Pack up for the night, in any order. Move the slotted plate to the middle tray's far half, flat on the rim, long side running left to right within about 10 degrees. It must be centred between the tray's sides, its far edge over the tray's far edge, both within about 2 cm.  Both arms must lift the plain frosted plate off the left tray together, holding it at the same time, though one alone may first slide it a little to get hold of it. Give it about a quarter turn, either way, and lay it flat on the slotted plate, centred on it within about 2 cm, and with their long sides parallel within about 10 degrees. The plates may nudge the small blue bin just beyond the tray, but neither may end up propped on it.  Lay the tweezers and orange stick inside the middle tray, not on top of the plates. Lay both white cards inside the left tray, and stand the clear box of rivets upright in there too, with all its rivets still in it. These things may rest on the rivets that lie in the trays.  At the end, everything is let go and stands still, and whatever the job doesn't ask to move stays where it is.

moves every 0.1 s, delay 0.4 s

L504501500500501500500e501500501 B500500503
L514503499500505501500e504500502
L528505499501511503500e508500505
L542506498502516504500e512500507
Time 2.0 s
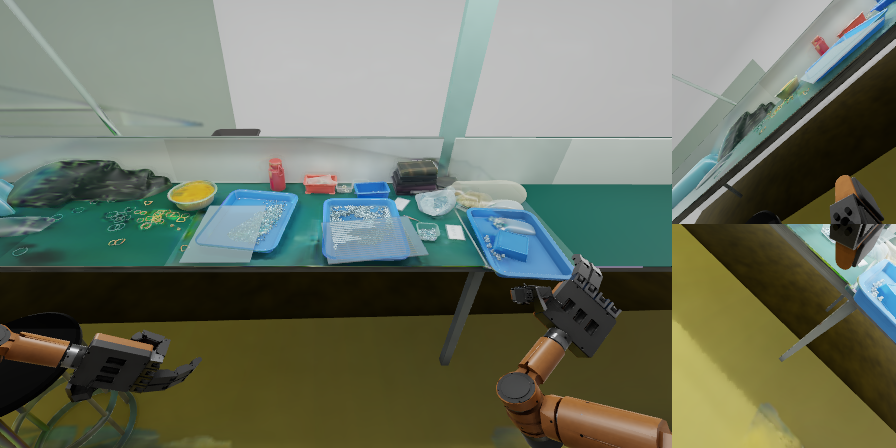C536 R636663394487570570401495486150e633634285 L374691372470536588595508530151e362638276 E500537

L554507495503520504500e515500509
L564506492504524505500e518499511
L572504487505529506500e521498513
L577501483507533506500e523497515
L578497478509536506500e524495515
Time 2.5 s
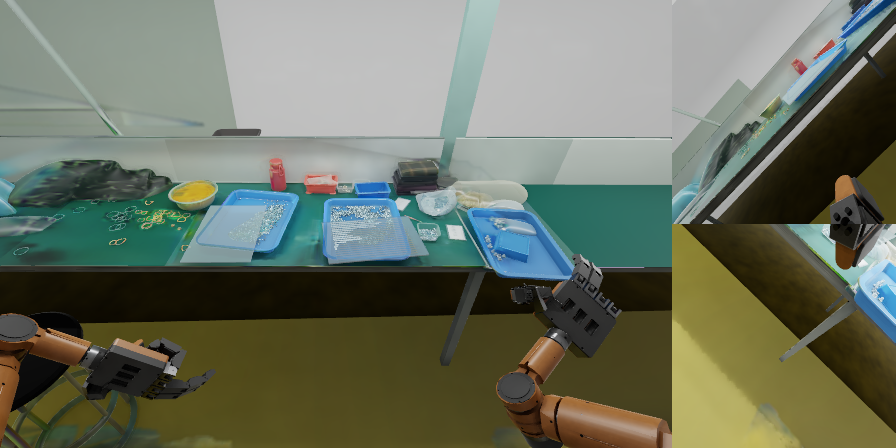C536 R636663394487570570401495486150e633634285 L389693371487532594599512510151e366638279 E500537

L577494473511539507500e525494516
L574492469512541508500e526492517
L567489466513543509500e527490518
L557487465515544510500e527488517
L547486467516545511500e526487516
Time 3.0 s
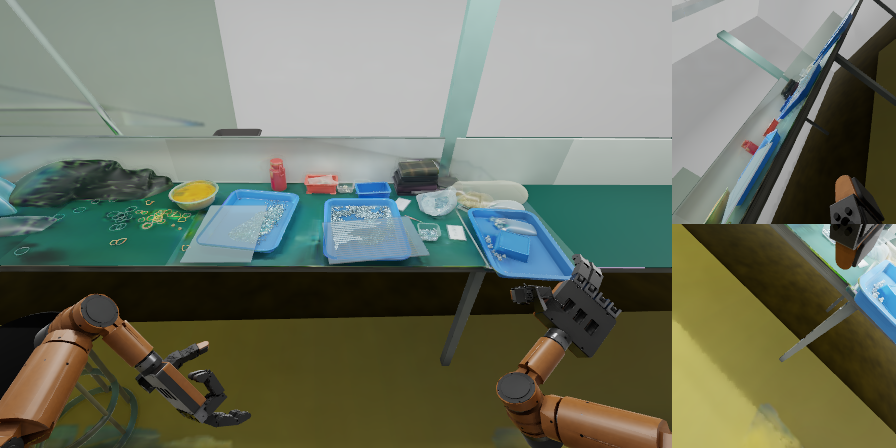C536 R636663394487570570401495486150e633634285 L430694361544521587583528452151e378636287 E500537

L536485471517544512500e525485517
L526485477518543513500e522485515
L517484484518541514500e522484514
L509481493519538515500e520484513
L504479501520535516500e518484513
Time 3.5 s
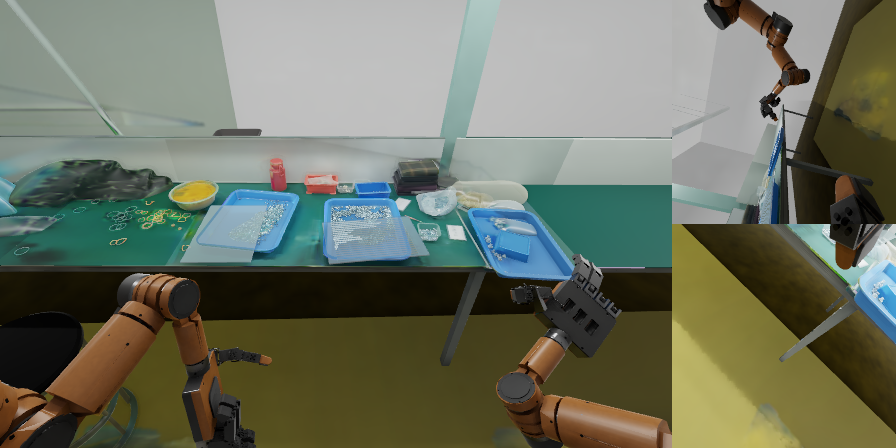C536 R636663394487570570401495486150e633634285 L461689342594519528513558419151e392630296 E500537

L500476508520532516500e517483512
L498474512519528516500e515484511
L498472515519524516500e514484510
L497470517518521515500e512485509
L498471517516517513500e510487507
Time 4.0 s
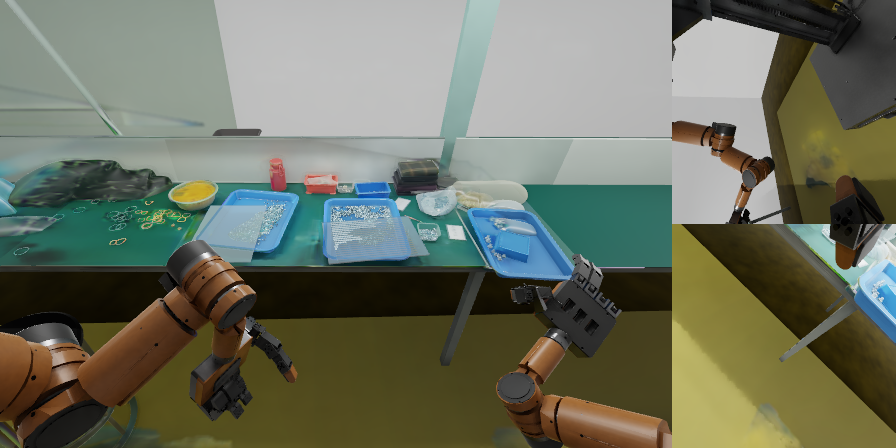C536 R636663394487570570401495486150e633634285 L466679337581549468442573463151e403621303 E500537

L499473515514513510500e508489506
L499477512511509508500e506491505
L500484509508506506500e505493503
L501491504504504503500e503496502
L500496501e501499501
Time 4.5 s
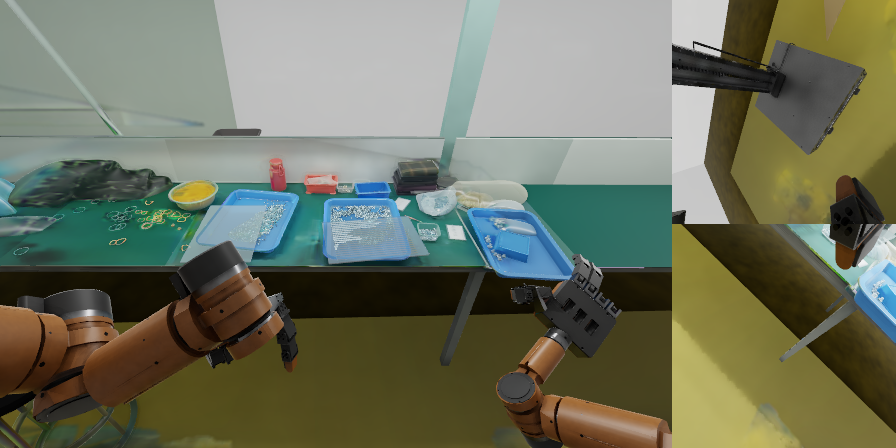C536 R636663394487570570401495486150e633634285 L464664345547580463418555515151e410614308 E500537

hold
hold
hold
hold
R493500497496496500492 L500501500500500500484
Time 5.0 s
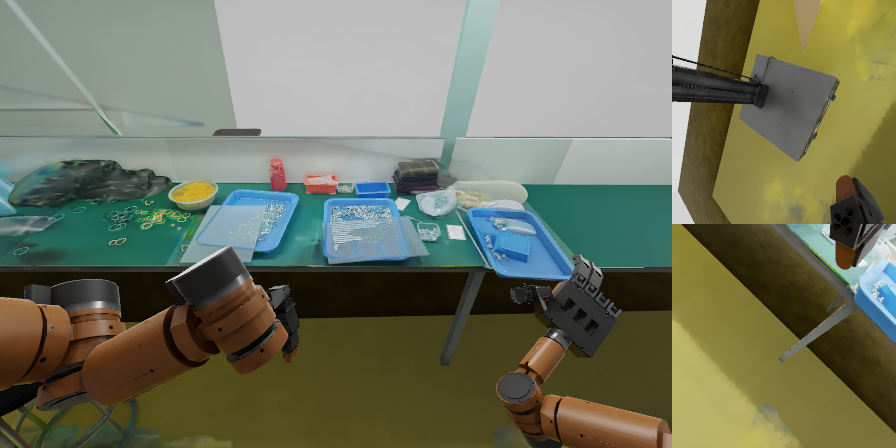C536 R636663394487570570401495486150e633634284 L464658348537587467416547527151e411611310 E500537

R487500494492493500492 L500500500500500500484
R479500489487488500483 L500500500500500500486
R472500486483484500483 L500500500500500500485
R470499485483483501482 L500500500500500500485
R469499484482482501483 L500500500500500500486
R469499484482483501483 L500500500500500500485
R469499485482483501482 L500500500500500500485
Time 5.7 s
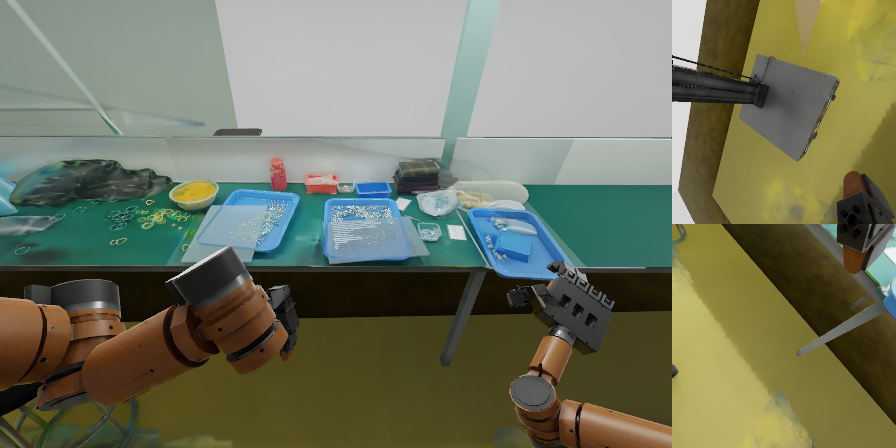C536 R626664390476583551405491470125e643634278 L464658348537587467416547527120e411611310 E500537

R469499486482482501483 L500500500500500500486
R469498486482483501482 L500500500500500500486
R468497486482484501483 L500500500500500500485e502503495
R468497487482484501484 L500500500500500500485e502503495
R475497491487487501492 L500501499500500500485
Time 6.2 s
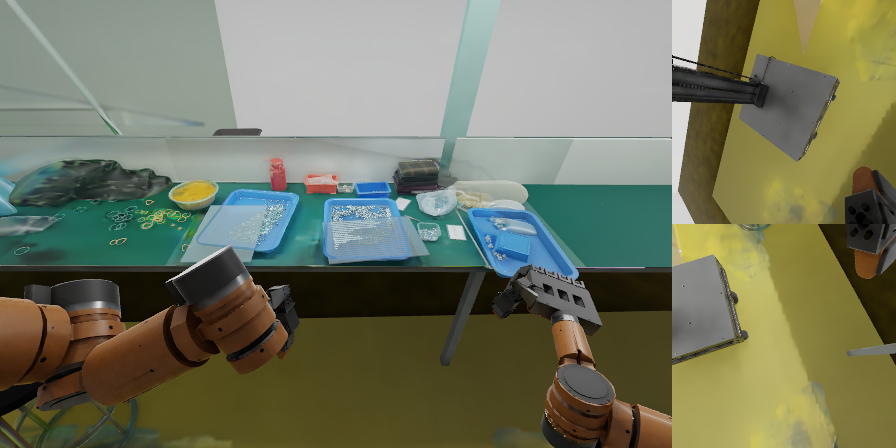C536 R609664381466594506420475445072e653632274 L464658348537587467416547527077e411611309 E500537

R482496495492491501492 L500500500500500500486
R492498498496496501500
R498498501
hold
hold
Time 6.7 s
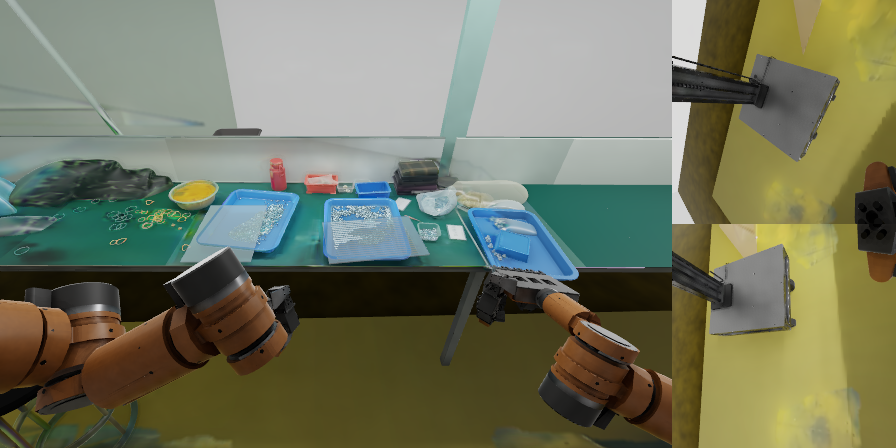C536 R594664374470590469436457436046e653630281 L464658348538587467416547527046e411612308 E500537

hold
B505500502
B510501504
B515502506
B518502507
B520503507
B521503508
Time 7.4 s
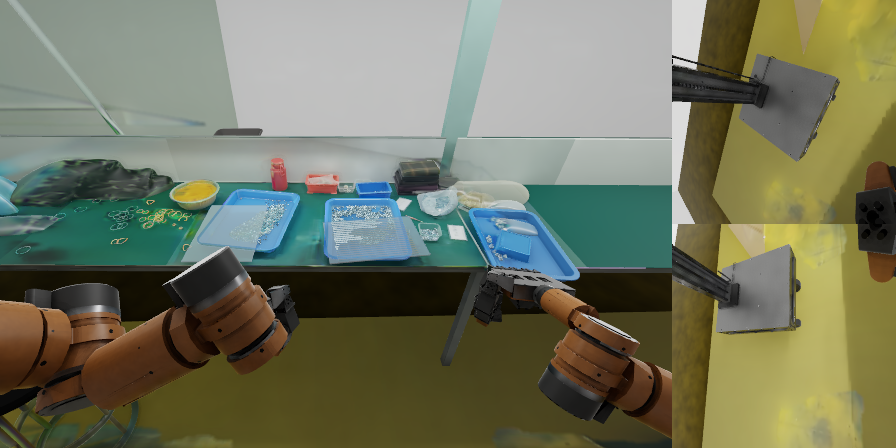C536 R594664374469590469437456436046e652630283 L464658348538587467416547527047e411612309 E500537

B521504508
B521504509
B521504509
B521504509
B521504509
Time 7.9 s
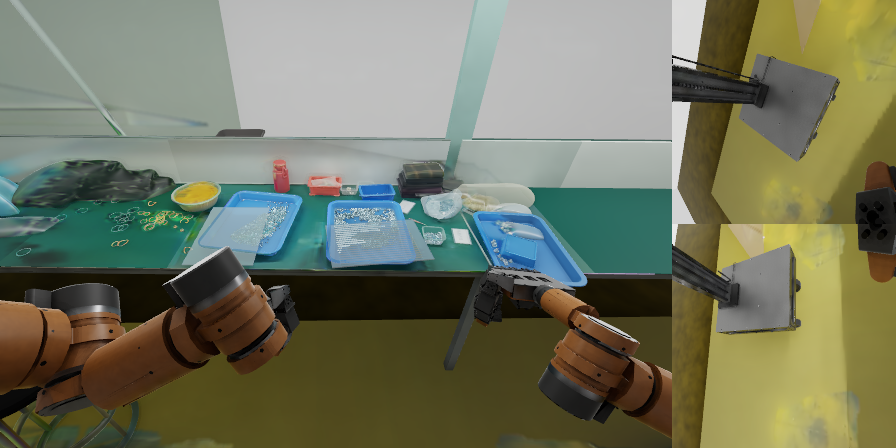C536 R594663376469590469437456436046e653629286 L464657349538587468415547526047e412611309 E500537

B521504509
B521504509
B520504509
B520504509
B520504509
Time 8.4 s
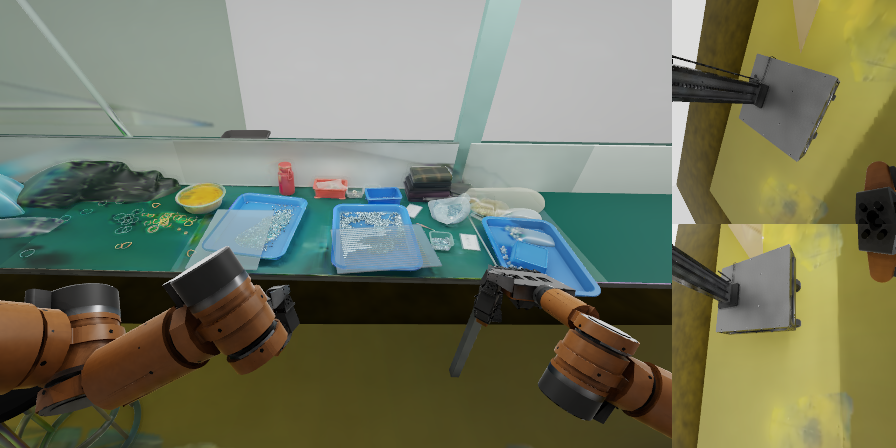C537 R590664374469590469437456436046e648630282 L460658348537587467416547527047e408613308 E500537

B521504509
B521504509
B521504509
B521504509
B521504509
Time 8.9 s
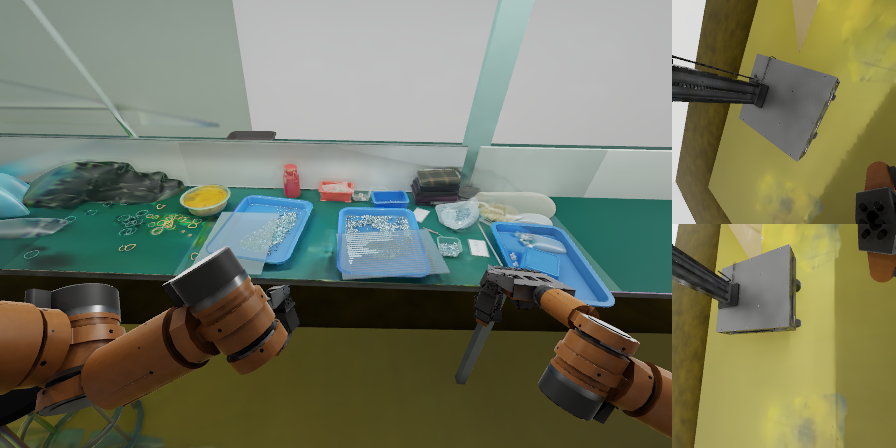C536 R594662376469590469437456436046e654628285 L465656349538587468416547526047e412610309 E500537

B521504509
B521504508
B521504509
B521504509
B521504509
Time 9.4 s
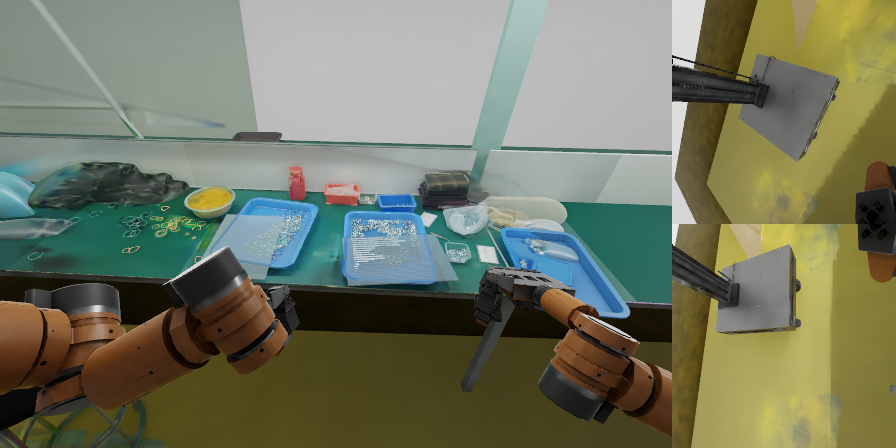C536 R592663375469590469436456437046e650629283 L462656350537587467416547527047e409611311 E500537

B521504509
B521504509
B521504509
B521504509
B521504509
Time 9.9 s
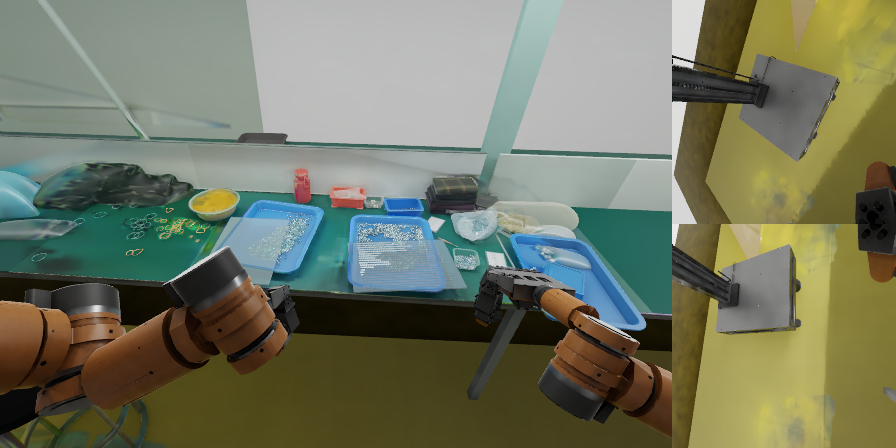C536 R595663374469590469436456437046e653629283 L465657349537587467416547527047e412612310 E500537

B521504508
B521504509
B521504509
B521504509
B521504509
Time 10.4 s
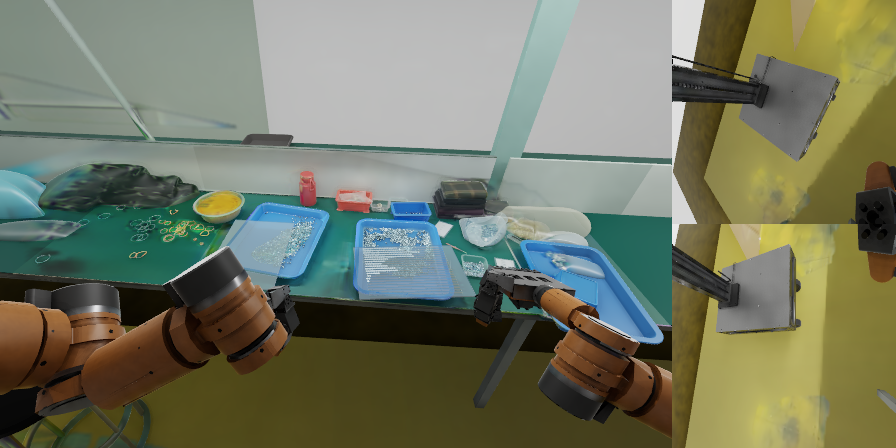C536 R595663374469590469437456436046e654629283 L465657347538587467416547526047e413611307 E500537

B521504509
B520504509
B520504509
B520504509
B521504509
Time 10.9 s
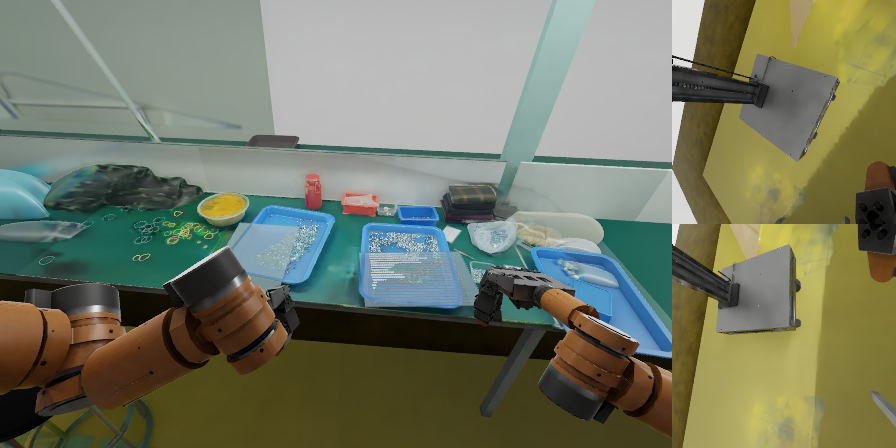C536 R594666380469590469437456436046e653632289 L464660353538587467416547526047e411614313 E500537

B521504509
B521504509
B521504509
B521504509
B521504509
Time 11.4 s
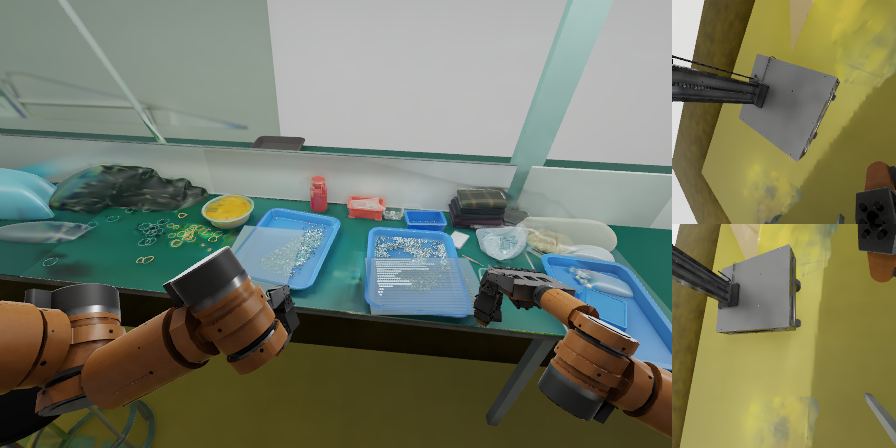C536 R591664372469590469437456436046e649630281 L461658346537587467416547527047e408613307 E500537

B521504509
B521504508
B521504509
B521504509
B521504509
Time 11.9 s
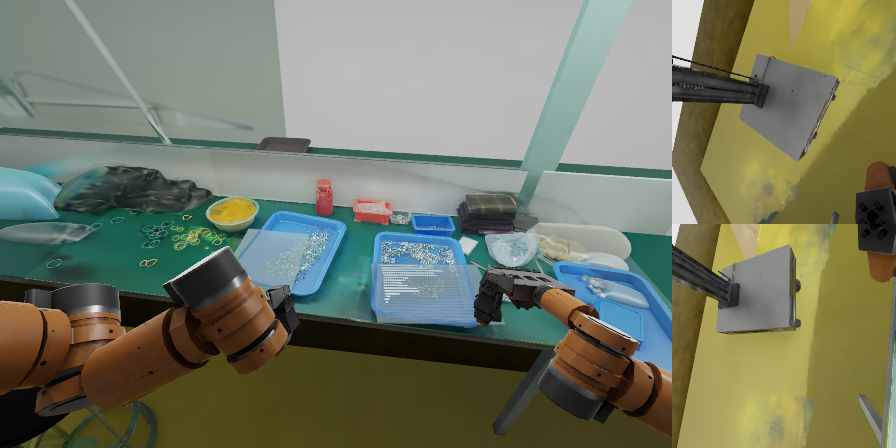C536 R593663376469590469437456436046e651629284 L462657350537587467416547527047e410611310 E500537

B521504509
B521504509
B521504508
B521504508
B521504509
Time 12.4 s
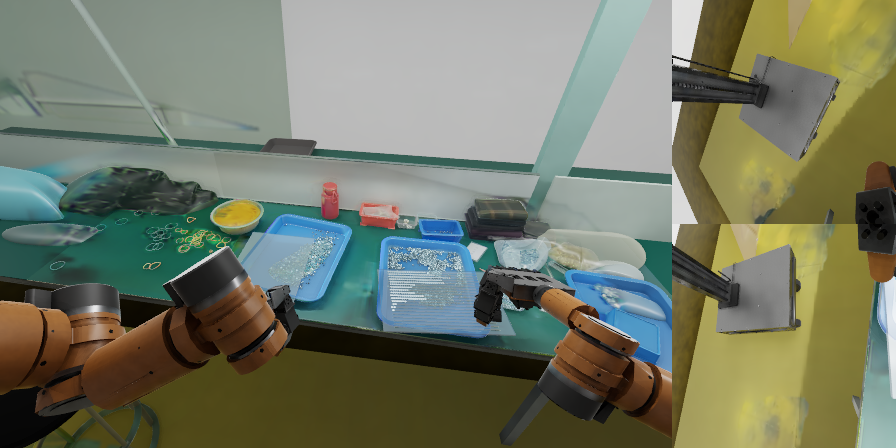C536 R592664376469590469437456436046e650631284 L462658350538587467416547527047e409613310 E500537

B521504509
B521504509
B521503509
B521503509
B521503509
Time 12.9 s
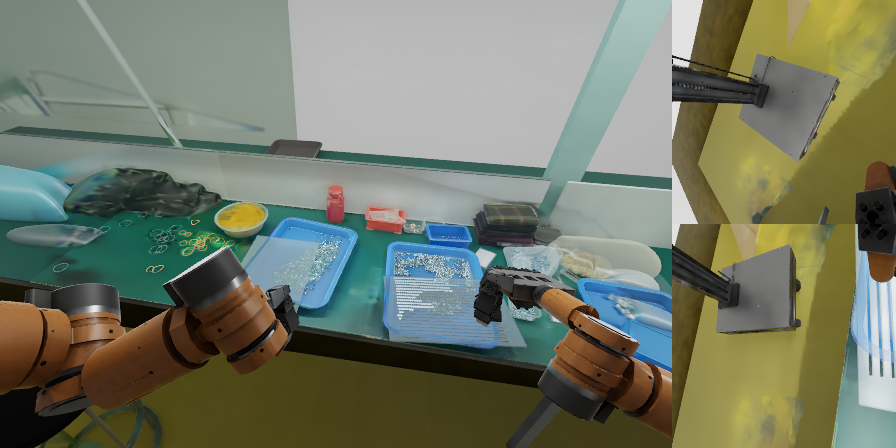C535 R595661374469590469437456436046e653627282 L465655348537587467416547527047e412609309 E500537

B521504509
B521504509
B521504509
B521504509
B521504509
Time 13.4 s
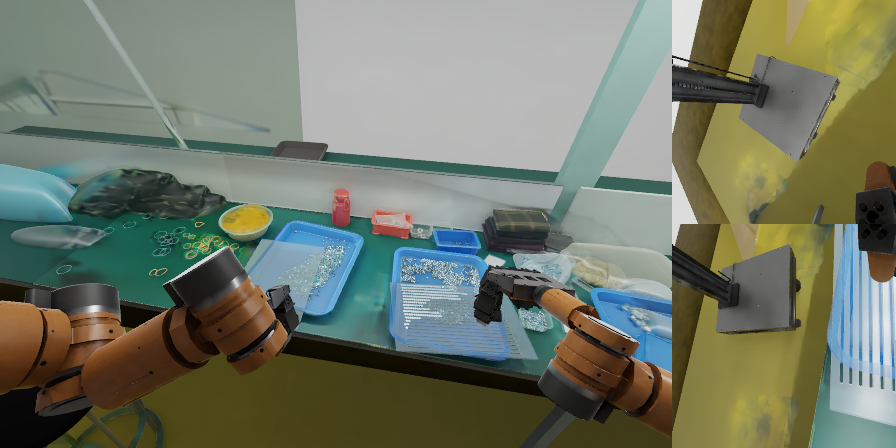C537 R593664375469590469436456437046e651631284 L463658350537587467416547528047e410613311 E500537

B521504509
B521504509
B521504509
B522504509
B522504509
